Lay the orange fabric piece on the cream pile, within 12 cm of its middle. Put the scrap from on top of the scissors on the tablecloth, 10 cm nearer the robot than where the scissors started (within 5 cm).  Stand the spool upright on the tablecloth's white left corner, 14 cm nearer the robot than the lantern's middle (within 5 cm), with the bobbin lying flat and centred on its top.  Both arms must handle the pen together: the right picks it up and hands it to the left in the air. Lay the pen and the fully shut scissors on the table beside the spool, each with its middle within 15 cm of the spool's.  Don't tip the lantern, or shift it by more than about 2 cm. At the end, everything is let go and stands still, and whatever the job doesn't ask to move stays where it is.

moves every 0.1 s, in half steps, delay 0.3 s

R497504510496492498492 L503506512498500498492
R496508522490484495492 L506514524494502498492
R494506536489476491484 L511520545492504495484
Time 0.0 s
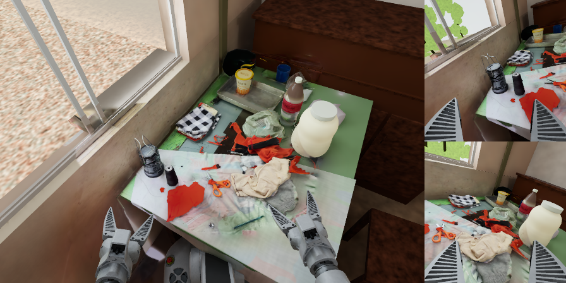C551 R560695350490537592593471522119e552658188 L433697339493539592596529495119e391632198

R491504545487470491484 L514520559490504495484e486570555
R491502549487468491484 L515518569490504495484e485574571
R493500550489470491484 L515518573490504495484
R495498538492480493484 L506508557496504498484
R496500536493480491484 L506506559496502498484
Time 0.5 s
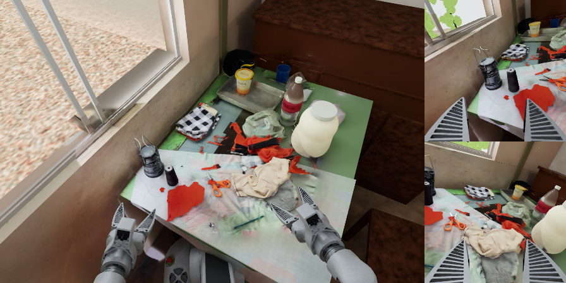C551 R559700355476549584585470543093e565675202 L437703347497548588597523491093e389641206

R494506536489474491484 L516526559488504493488
R500502534491480491491 L506508561494504498495
R502500536491480491500 L504508562494502498500
R498506536489474491500 L512522565490502493500
R504500534493480491500 L504508562494502496500e493510574
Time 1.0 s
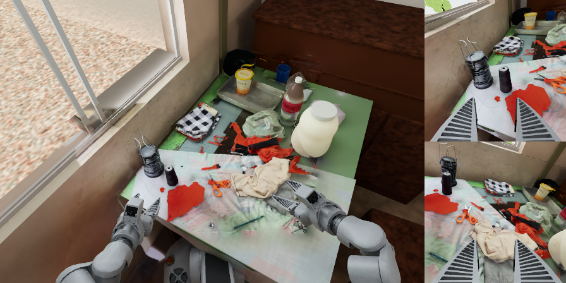C551 R557702363462559571572470563061e587687228 L441710360503556583598516486065e386653225

R502498534493480491500 L504508562494502498500e495508574
R494506536489474491500e580450590 L510520565490504495500
R498502534491478491500e575446575 L504508560494502496500
R506502532493480489500 L504504556494502496500
R498504530491480491500 L511514549492502495500
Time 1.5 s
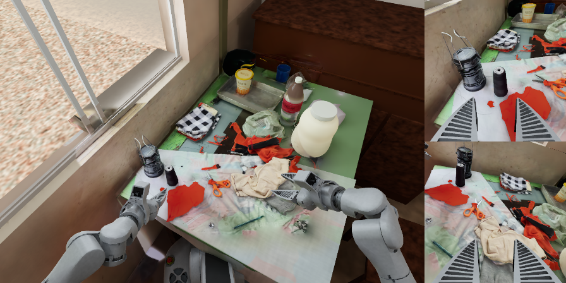C551 R555705369453568556556474578060e602684249 L445717373508563577598509482065e385658243

R500500530492482493500e546442565 L507508551494502496500
R502494526496486496500e541444545 L505502536
R506500523496488494500 L504502528496502498500
R501500518496488494500 L506508523494502498500
R501494520496490496500 L504504522
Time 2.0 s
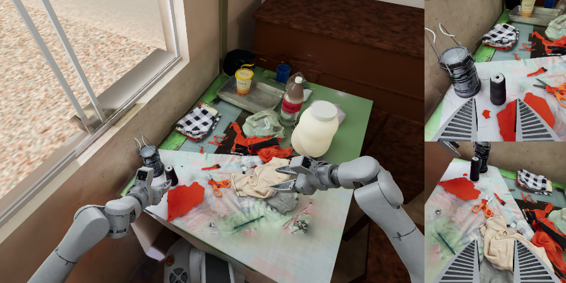C551 R554707376449575541541479589060e616672266 L447721384512567573598504479065e386661257

R499494516498492498500e524454530 L505504518498500498500
R499492516498494498500e525454522 L503504514
R507498513498494496500 L501502512498500498500
R503492512500494498500 L501504510
R497496508498494498500 L503504510498502498500e497490516
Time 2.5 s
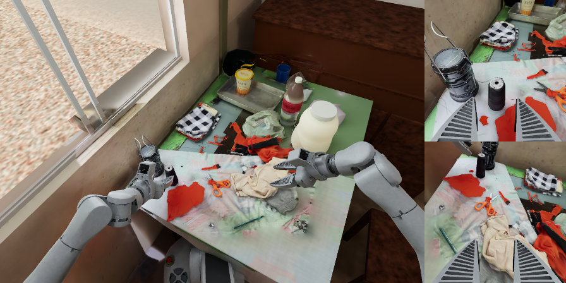C551 R554709379448579533532482593060e620663274 L448723389514570570598502478065e387662263

R497498508 L503504510e497488516
R499492512500496500500e509478513 L497498512
R500496506e510480507 L500498506
R505492508 L500498504
R500496502 L500498504
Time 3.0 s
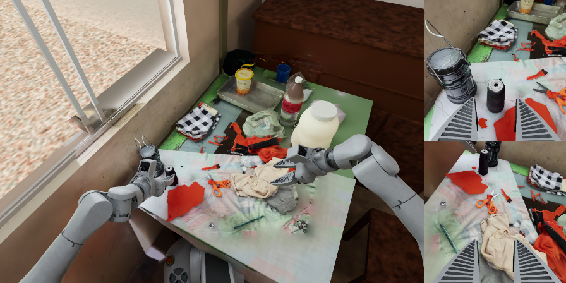C551 R554709380448580529528484595060e622659278 L449724391516570569597500477065e387661266

hold
hold
hold
hold
hold
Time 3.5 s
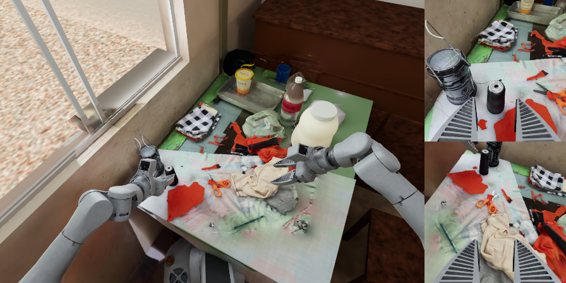C551 R554709381448580528527484595060e623657279 L449724392516570569597500478065e388661267

hold
L503514514
L508530531
L511534541
L511532545
L507526539
L506520530
L505512520
L503506512
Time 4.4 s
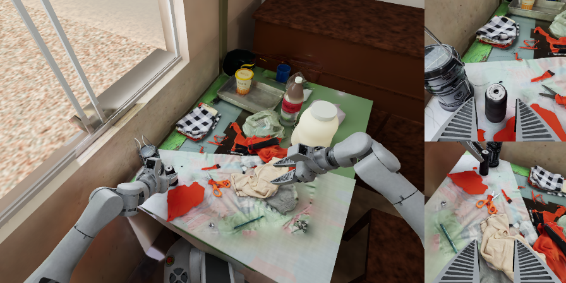C551 R554708381448580528527484595060e623657279 L451733399516571569597500477065e391663272

L502502506498500500495
L502500502498500500495
L502500498498500500493
L500504496498500500493
L500504496500500500493
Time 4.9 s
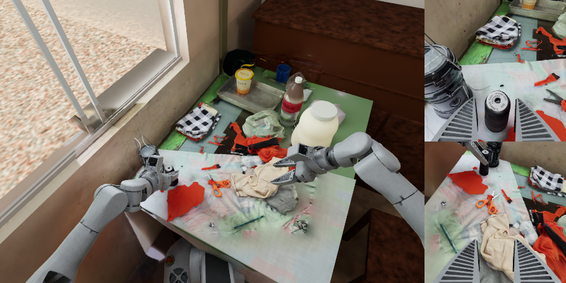C551 R554708381448580528527484595060e623657279 L452735403516570569597500478062e393664275

L500502496500500500493
L502502498500500500493
L500500500500500500493
L500500500500500500493
L500500500500500500493
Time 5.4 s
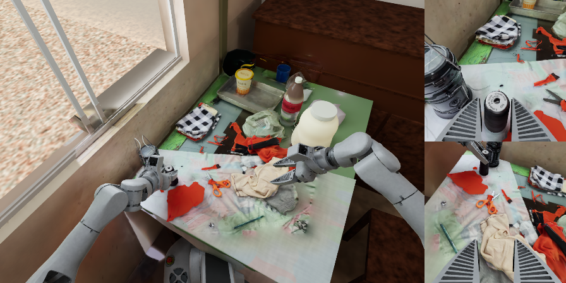C551 R554708381448580528527484595060e623657279 L452735403516571569597500478048e393664276

L500500500500500500493
L500500500500500500495
L500500500500500500495
L500486500500500500507
L500472500
